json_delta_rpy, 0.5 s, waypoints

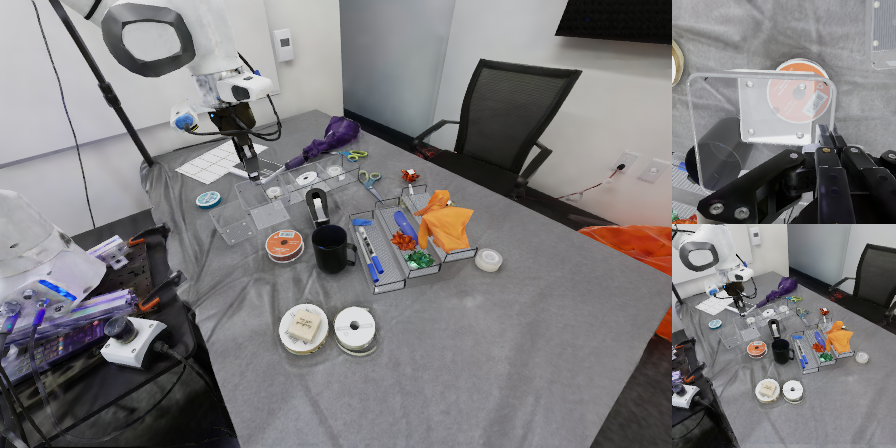R 438 -130 219, 0 -9 -100, 16 98 -9, 3. Camera 307 -658 536, 40 62 -67, 81 -58 -6

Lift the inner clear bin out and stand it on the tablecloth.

{"arm": {"position": {"x": 80.9, "y": -204.0, "z": -9.2}, "rotation": {"roll": -0.9, "pitch": 1.0, "yaw": -8.0}, "grip": 0.00}}
